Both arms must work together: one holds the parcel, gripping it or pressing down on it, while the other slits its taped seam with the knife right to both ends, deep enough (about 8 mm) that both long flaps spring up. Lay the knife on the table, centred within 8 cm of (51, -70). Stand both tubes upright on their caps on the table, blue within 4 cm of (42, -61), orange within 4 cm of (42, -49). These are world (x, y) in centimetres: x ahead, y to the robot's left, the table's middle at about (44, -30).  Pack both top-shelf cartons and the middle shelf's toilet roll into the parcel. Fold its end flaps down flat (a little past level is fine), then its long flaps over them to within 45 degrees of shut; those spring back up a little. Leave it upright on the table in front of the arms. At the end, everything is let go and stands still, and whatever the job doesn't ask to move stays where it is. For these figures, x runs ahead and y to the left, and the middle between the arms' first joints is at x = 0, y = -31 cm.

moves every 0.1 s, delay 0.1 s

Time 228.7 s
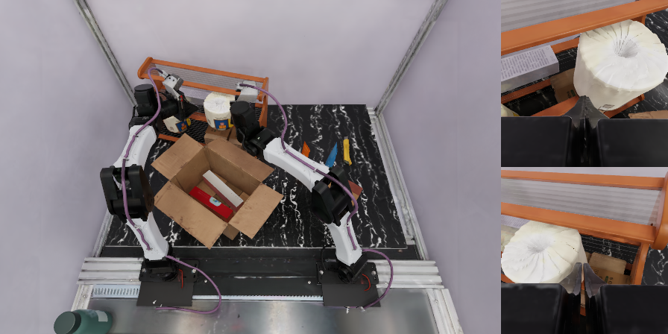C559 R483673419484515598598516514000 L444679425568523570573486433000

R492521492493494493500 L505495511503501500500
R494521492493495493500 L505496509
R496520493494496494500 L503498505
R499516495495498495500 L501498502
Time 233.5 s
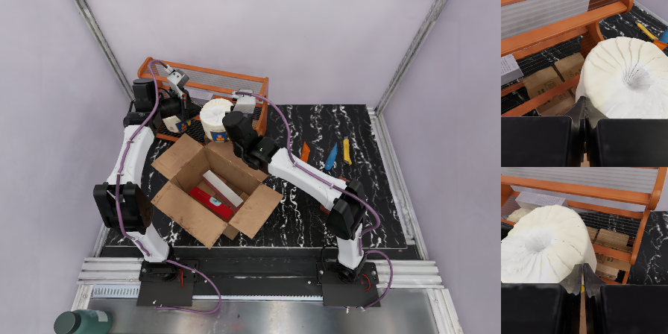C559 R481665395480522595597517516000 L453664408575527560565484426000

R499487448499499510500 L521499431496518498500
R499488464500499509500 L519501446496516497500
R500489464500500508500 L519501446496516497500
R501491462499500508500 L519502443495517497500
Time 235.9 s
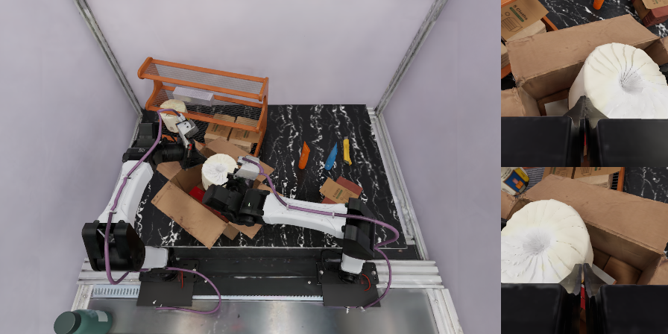C559 R482692354496541591595530491000 L457688372582542539551477417000

R493508498497506505500 L509528481493506499500
R492506498498505505500 L509525481493506498500
R491502499498503505500 L510519482493506497500
R491498499499502505500 L510516482494506497500
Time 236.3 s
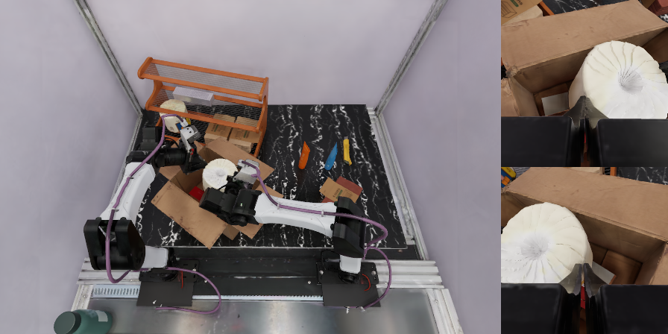C559 R482697354500544590594530486000 L457693371581545537551476418000

R494498498499501503500 L508514486495505498500
R498498497499500501500 L505513488496504499500
R501500495498500499500 L502513491497503500500
R503502494498500497500 L500513493498503501500
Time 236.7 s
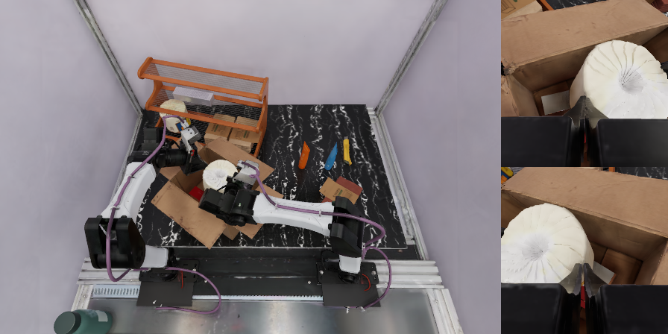C559 R481698354500544590594530485000 L457694371581546537552476418000

R505503493498500496500 L499512494498503501500
R504502494498500497500 L500510493498503500500
R506500494498500497500 L498507494498502500500
R509499493498500497500 L497504495
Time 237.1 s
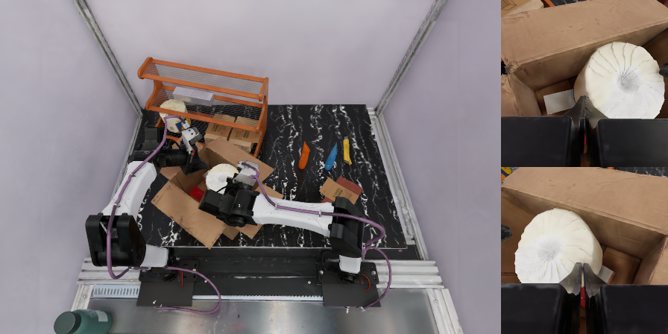C559 R482698353500545589594530485000 L456696372580547537552477418000

R511498492498500496500 L495502496498502499500
R510498492498499496500 L496502496498502499500
R510497492498499497500 L496500496
R509497493499500497500 L499498495
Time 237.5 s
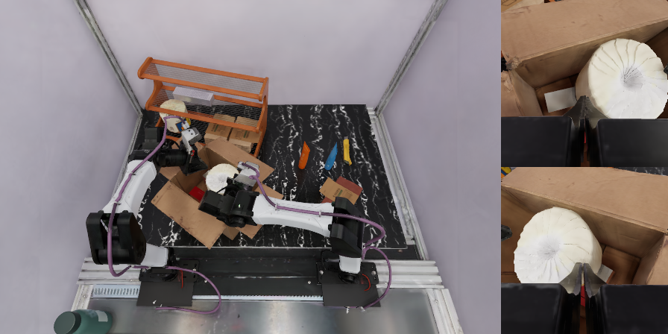C559 R482698352500545589594530484000 L456697372580548536552476418000

R510497494499500497500 L500497494500503498500
R509497494499500497500 L500497494500503498500
R509497495499500497500 L500497495
R509497495499500497500 L500497495
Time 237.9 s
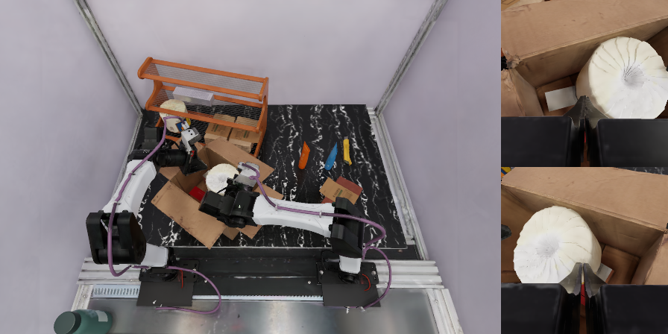C559 R482698352500545589594529485000 L455697372580549536552476418000

R507498497 L502497496
R504499498 L502498497
R502501500 L502499498
hold
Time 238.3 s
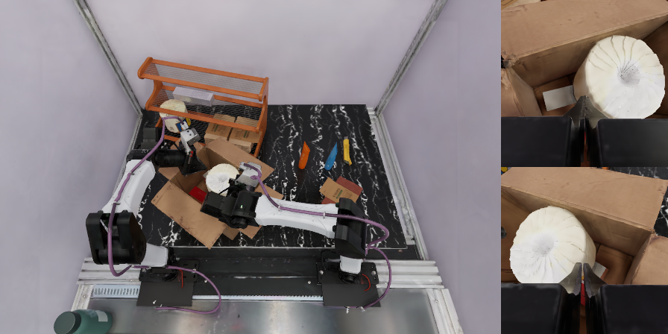C559 R484697351501546589595527484000 L455697371581547534550475417000

hold
R499501501
R499501501
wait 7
R499489496 L496488499
R499477493 L493476498
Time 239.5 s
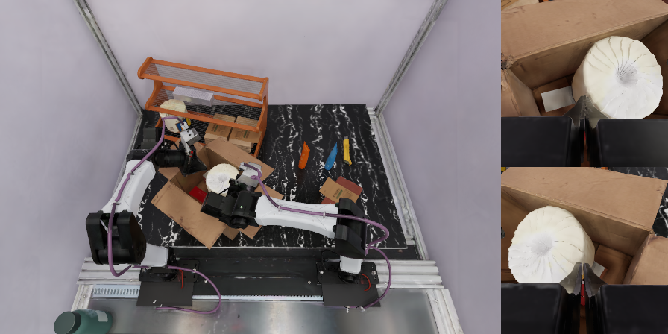C559 R484697351502546589595527484000 L455697370582547534549475416000

R495462485 L486462492
R491451478 L482455485
R495458475498500502500 L479463477495498499500
R504472475495500502500 L479471473491495498500
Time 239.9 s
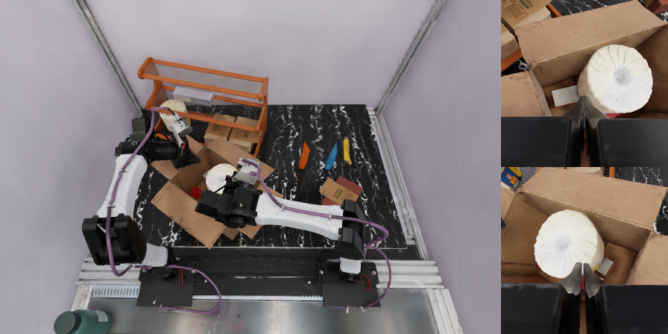C559 R481685346498546589594532486000 L450685372580546538552478417000

R519491480490500505500 L479487473487490495500
R525500482486499511500 L479495476485486494500
R528501481484497518500 L479499481484482492500
R527496482484497525500 L480501484483480490500
